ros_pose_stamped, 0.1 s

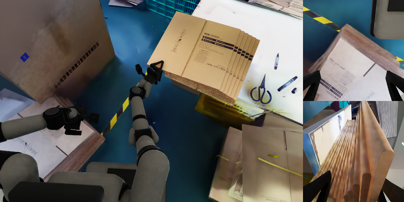R 665 -183 502, 85 -52 -6, 5 -4 100, 58. L 302 181 520, -1 0 -100, -100 -1 1, 89. Camera 3 -196 1415, 44 5 -90, 6 -100 -3
right_pose: {position: {x: 0.6651, y: -0.1835, z: 0.5019}, orientation: {x: 0.637, y: 0.353, z: 0.336, w: 0.598}}
right_gripper: {position: 0.0576}
left_pose: {position: {x: 0.3020, y: 0.1808, z: 0.5196}, orientation: {x: 0.711, y: -0.703, z: -0.002, w: 0.002}}
left_gripper: {position: 0.0894}

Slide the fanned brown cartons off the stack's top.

right_pose: {position: {x: 0.6707, y: -0.1825, z: 0.5098}, orientation: {x: 0.629, y: 0.354, z: 0.341, w: 0.602}}
right_gripper: {position: 0.0550}
left_gripper: {position: 0.0891}
